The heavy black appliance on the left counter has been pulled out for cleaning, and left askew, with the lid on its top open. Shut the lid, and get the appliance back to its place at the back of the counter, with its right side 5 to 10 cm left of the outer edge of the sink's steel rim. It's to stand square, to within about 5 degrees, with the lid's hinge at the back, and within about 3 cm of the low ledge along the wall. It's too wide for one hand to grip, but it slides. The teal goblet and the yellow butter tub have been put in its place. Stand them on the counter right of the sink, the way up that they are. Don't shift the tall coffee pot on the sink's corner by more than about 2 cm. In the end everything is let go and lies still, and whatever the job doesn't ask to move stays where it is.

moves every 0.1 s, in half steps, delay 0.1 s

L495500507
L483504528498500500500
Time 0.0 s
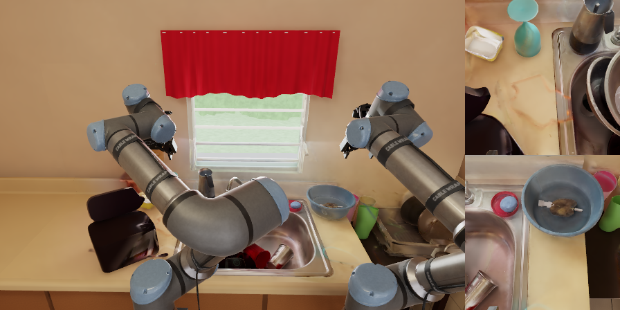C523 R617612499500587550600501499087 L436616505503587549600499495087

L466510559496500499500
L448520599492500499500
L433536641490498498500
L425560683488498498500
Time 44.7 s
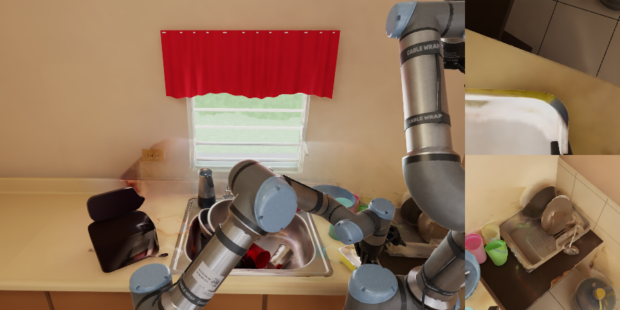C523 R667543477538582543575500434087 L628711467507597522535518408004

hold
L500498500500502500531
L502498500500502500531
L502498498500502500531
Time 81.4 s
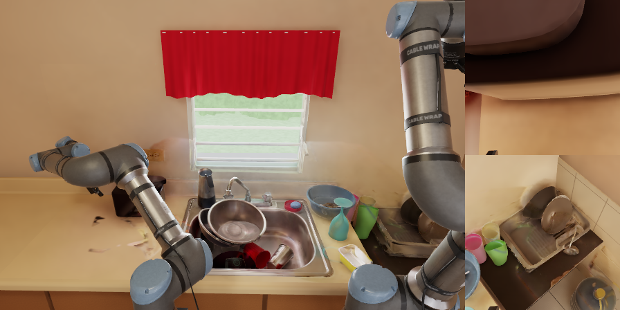C523 R667543477538582543575500434087 L344696584540590518496521402087

hold
L510508504
L517516507
L527524510
L534530514
L531524511
L533522511
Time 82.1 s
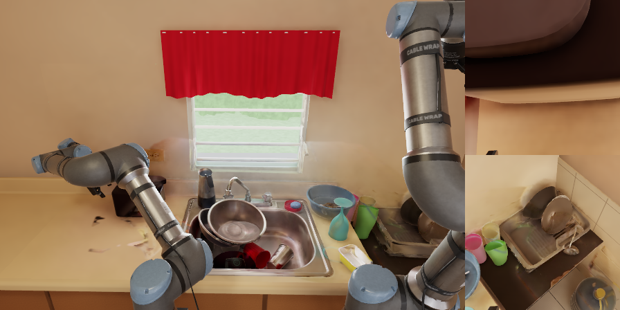C523 R667543477538582543575500434087 L347699585540590518497521402087

L535520512
L539520510500502502500
L541520510
L539520510
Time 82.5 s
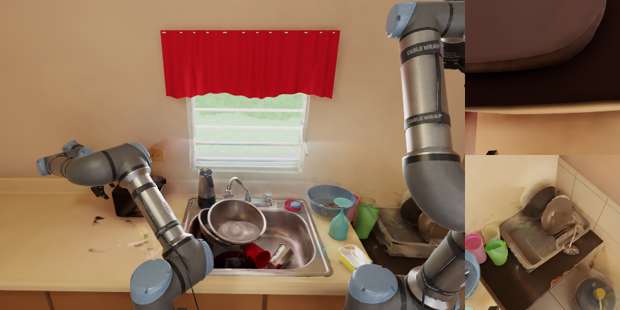C523 R667543477538582543575500434087 L351702586540590517496521402087

L537514508
L536508506
L534504503
L532500501
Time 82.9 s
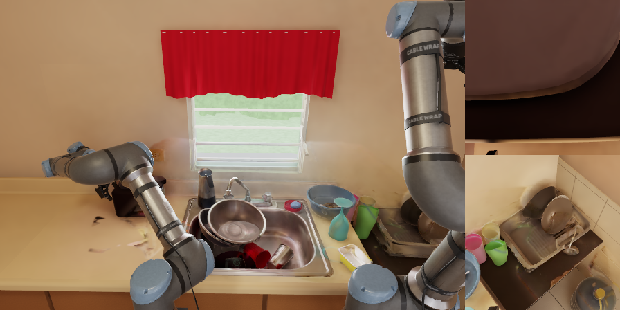C523 R667543477538582543575500434087 L355704587540590517496520402087

L530498501
L528496500
L526496500
L526498500
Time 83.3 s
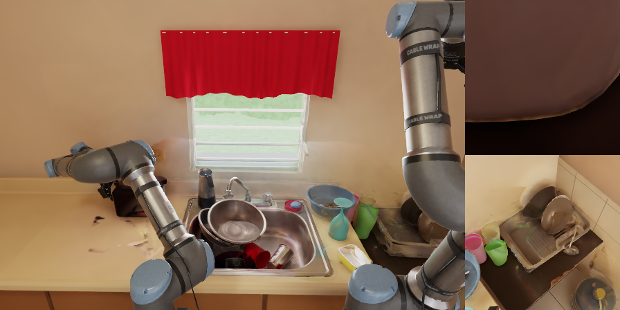C523 R667543477538582543575500434087 L358704587539590517496520402087

L524498500
L522498499
L522498499
L520496501
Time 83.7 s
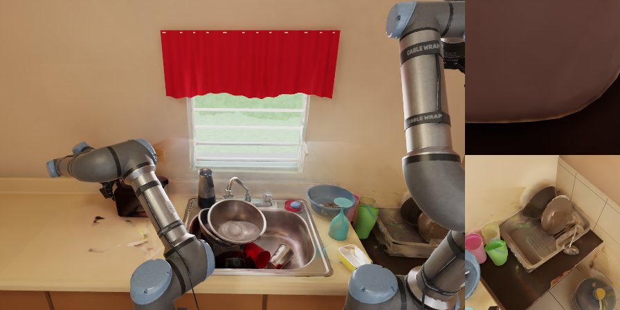C523 R667543477538582543575500434087 L360704586539590517496520402087

L520496501
L518496501
L518496501
L516498501
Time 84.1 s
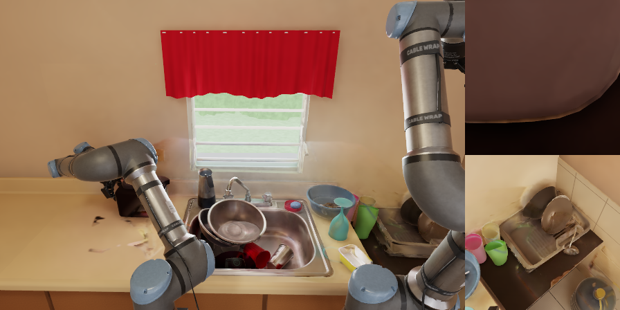C523 R667543477538582543575500434087 L361704586539590517496520402087

L516498501
L516498501
L516498501
L514496500
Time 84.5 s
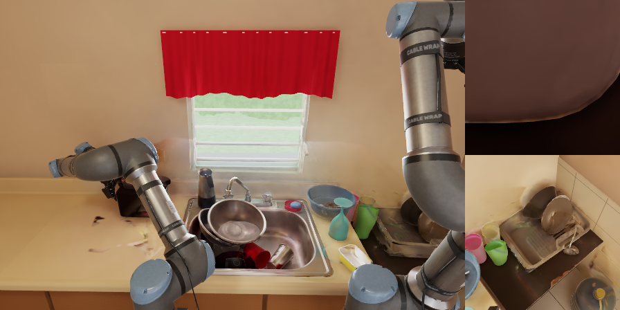C523 R667543477538582543575500434087 L362704586539590517496520402087

L514496500
L514496500
L514496502
L516498502
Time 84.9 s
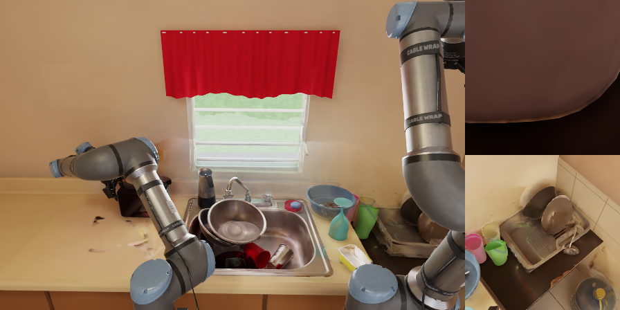C523 R667543477538582543575500434087 L363704586539590517496520402087

L514498502
L512498502
L510498502
L508498501
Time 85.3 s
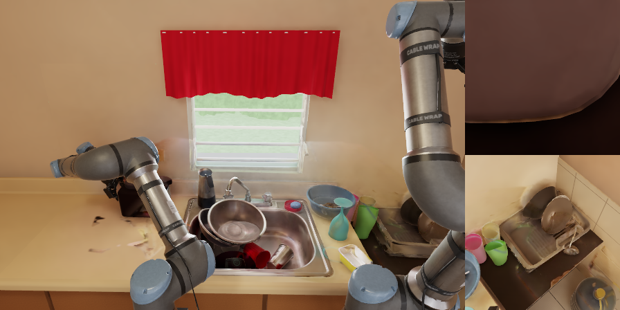C523 R667543477538582543575500434087 L364704586539590517496520402087

L506496501
L506498501
L504498501
L504498501
L504498501
L497468495
L489438490
L482392483500498500500
